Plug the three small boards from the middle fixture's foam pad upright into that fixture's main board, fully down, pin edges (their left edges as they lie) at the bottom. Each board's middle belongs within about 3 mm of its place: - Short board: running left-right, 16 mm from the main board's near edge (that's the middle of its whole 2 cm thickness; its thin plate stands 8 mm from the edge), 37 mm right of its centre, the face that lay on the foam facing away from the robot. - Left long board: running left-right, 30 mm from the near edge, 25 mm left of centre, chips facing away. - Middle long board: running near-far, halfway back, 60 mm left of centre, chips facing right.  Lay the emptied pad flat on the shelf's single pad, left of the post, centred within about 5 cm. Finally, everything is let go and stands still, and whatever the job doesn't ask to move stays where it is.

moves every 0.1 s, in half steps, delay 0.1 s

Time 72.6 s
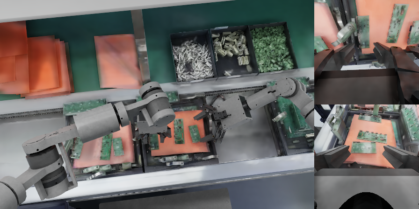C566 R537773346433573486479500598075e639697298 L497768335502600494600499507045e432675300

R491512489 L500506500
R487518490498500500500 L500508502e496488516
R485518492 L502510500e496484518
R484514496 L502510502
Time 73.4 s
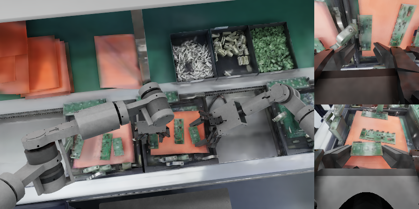C566 R533778342433572484479502598066e636698297 L496772336501600493600499509045e432673302

R500504500500500500490 L502508500e500484514
R500506500500500500490 L500508500
R500508500 L500506502
R500508500 L502504500500498502500
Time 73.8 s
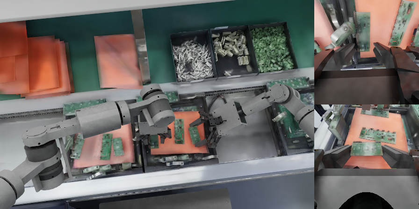C566 R533779343432572484479502598066e635698297 L497773335502600493600499508045e433672304

hold
Le497492508
Le493494509
hold
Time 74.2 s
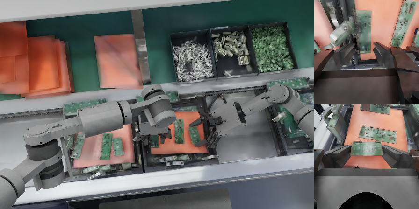C566 R533779343432572484479502598066e635698297 L497774335501600493600500509045e433671304

hold
hold
hold
hold
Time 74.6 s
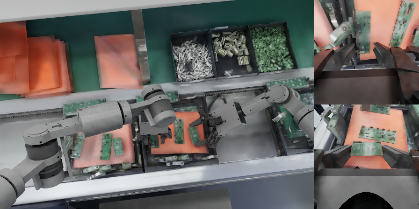C566 R533779343432572484479502598066e635698297 L497774335501600493600500509045e433671304

hold
hold
L498506500
L498514502
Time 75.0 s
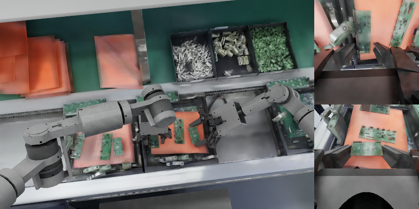C566 R533779343432572484479502598066e635698297 L497774335501600493600500509045e433670304

L500514500
L500510498
L500508498e495492509
L500506500e495488511
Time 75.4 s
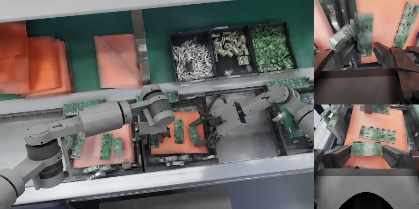C566 R533779343432572484479502598066e635698297 L496776336501600493600500510045e434670304

L498500502500500500478
L500500500500500500478
L502500500500502500484
L500500500500502500492
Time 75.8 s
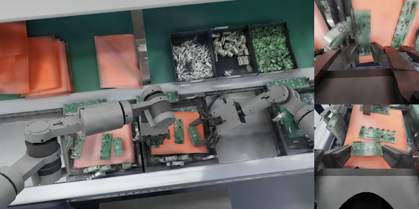C566 R533779343432572484479502598066e635698297 L498776336502600493600499509032e434669305

L500500500500500500492
L500500500500500500491
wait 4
R500494500 L496498500
R500488500 L492494499
R500482500 L492492501
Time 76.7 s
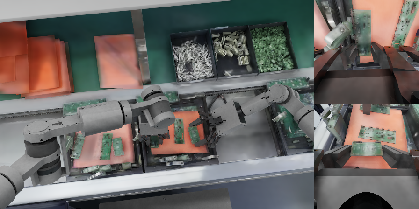C566 R533779343433572484480502598066e635698297 L497776336501600493600499509032e433669306

R500476500 L496494500
R502478500506496499490 L512494501
R502482500512492498490 L524492503e523478509
R504468500523484493490 L522474503e512474518
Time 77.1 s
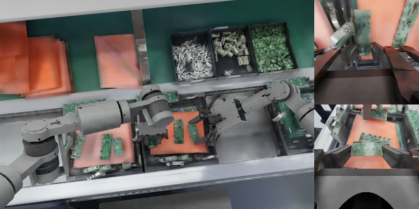C566 R532774343433573486477499597066e637698298 L496775336501600493600500509032e432669307

R506456499534476488490 L518456502
R510462485542470483490 L510434497
R514470471545466479490 L505418495
R516482456545460479490 L488438470502500498490
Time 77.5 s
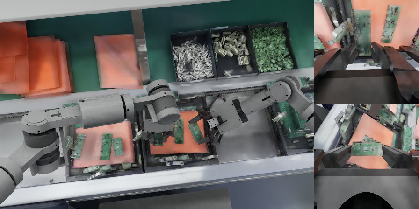C566 R534766341443582494458477588066e642697298 L501764335501600493600500509032e432664310

R520500440543460477490 L473464444502498496490
R518502434541460475490 L455494420503500494490
R518500436540458473490 L445514407505500495490e404548480
R520500436536456472490 L436522399503498494490e403552466
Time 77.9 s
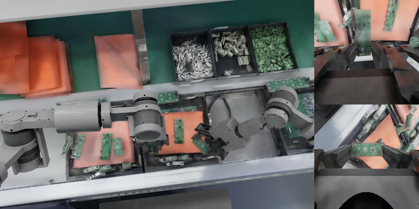C566 R539766327460591507429464561066e644697297 L495757322505600496599496510032e418668310

R518502436534456470490 L438522398503500492490
R515508443532458468490 L438522398505500495490
R513512445528456467490 L438520398503498494490
R509526463524460469490 L450534415503498494490
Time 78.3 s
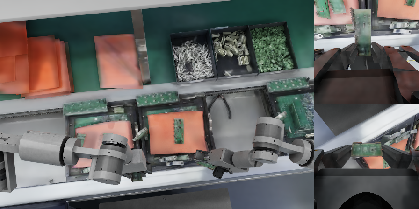C566 R543768313478595520407473525066e637698297 L482761300510600499599490511032e400679301

R503538478520464470490 L460552433
R500540486516468472490 L478566463e469536442
R499538492513472475490e453510476 L492574487e484530452
R499526496508482485490e474512463 L499554494
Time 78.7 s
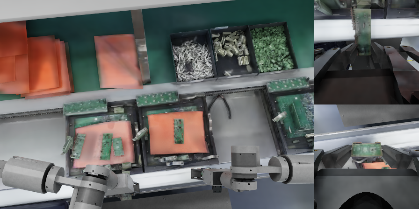C566 R544775309492595530400493495066e625700298 L474773289511599500599489512032e390686290

R501516494503492490490 L500532498
R499506496502496496490 L500514500
Re499502490
hold
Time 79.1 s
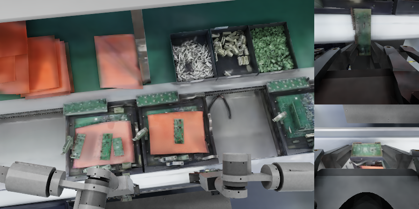C566 R544779309496594532401500488066e621701294 L474779289511599500599490513032e390688287

hold
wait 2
R502502500
R500504502
R500504502 L500500502
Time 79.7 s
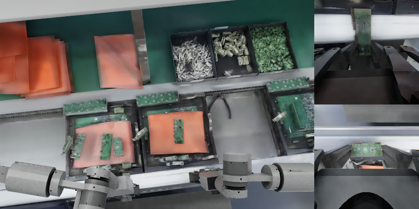C566 R544779309495594533401499488066e621702293 L474779289511599500599489512032e390688287

R500504502e504508470
R502506502e504508464 L500498502
R502506500
R500504502 L500500502498500502490
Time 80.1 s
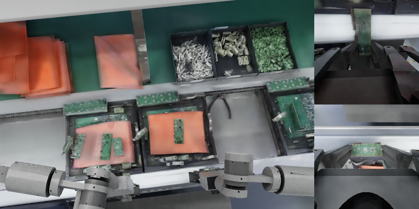C566 R544779309495594533401499488066e622702290 L474779289511599500599489512032e390688287

R500500500 L500500500500500500490
R500500500 L500500500500500500490
hold
hold
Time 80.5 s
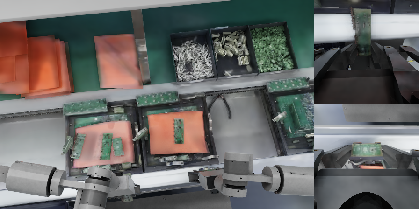C566 R543779310495594533401499488066e622702290 L474779289511599499599489512032e390688287

hold
hold
R500500500500500500514 L500500500500500500516
R500500500500500500509 L500500500500500500516
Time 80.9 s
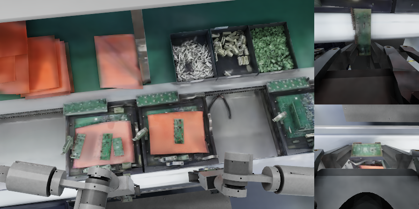C566 R543779310495594533401499488066e622702290 L474779289511599499599490512034e390688287

R500500500500500500507 L500500500500500500513
hold
hold
hold
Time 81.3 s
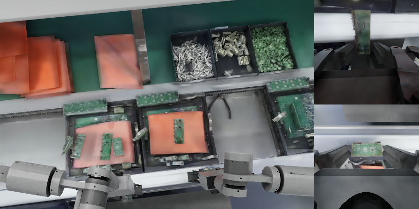C566 R543779310495594533401499488072e622702289 L474779289511599499599490512046e390688288

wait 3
R500486496 L500486500
R501470490 L500472500
R499454488500508502480 L503450504504510499478
R498442488497516506480 L505434507510518497478
R489456507492544515485 L510456513523538497484
